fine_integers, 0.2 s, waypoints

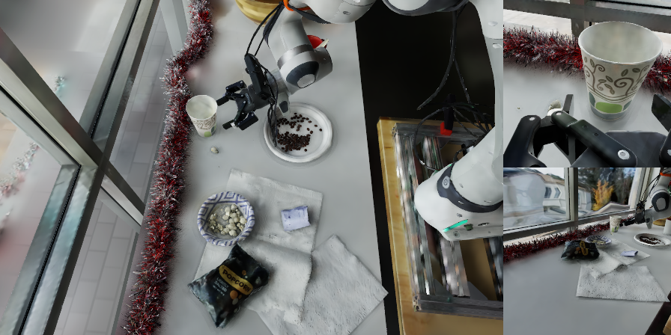R 594 -236 66, 84 33 -42, 36 -93 -1, 88. Camera 451 331 851, 4 -46 -89, -100 -9 0
59355,-23620,6615,-24501,-4447,-15575,8760

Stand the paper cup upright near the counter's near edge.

62970,-23128,4783,-24607,-4544,-15614,8755
